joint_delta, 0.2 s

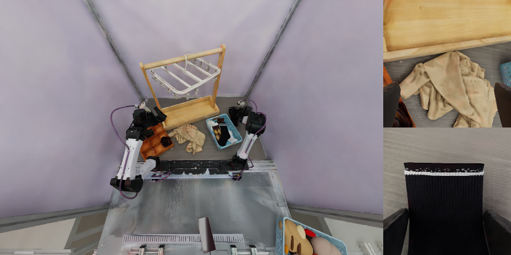R joints -19 122 61 34 -32 -13, 516 -383 38, 89 27 -38, 28 -96 -4, 72. L joints -5 50 62 -41 5 -30, 272 245 298, 86 -18 -49, 9 -88 47, 88. Camera -188 4 950, 50 2 -86, -1 -100 -3

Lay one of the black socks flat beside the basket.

R491563448726464552495
